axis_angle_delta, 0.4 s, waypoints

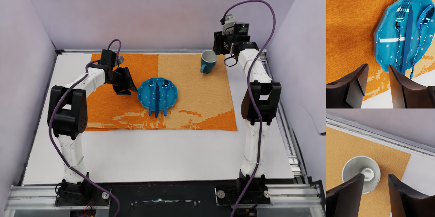R 642 -269 161, 80 26 -55, 30 -95 -1, 39. L 456 140 76, 38 -45 -81, 6 -86 51, 33. Camera -168 11 964, 51 -1 -86, -1 -100 1

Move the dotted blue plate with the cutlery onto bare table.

right position: 1.9 0.1 -5.5; rotation: 0.00 -0.03 1.00 2.5; gripper: 3.9
left position: 1.8 -2.0 -5.0; rotation: -0.07 0.25 -0.97 0.5; gripper: 3.2
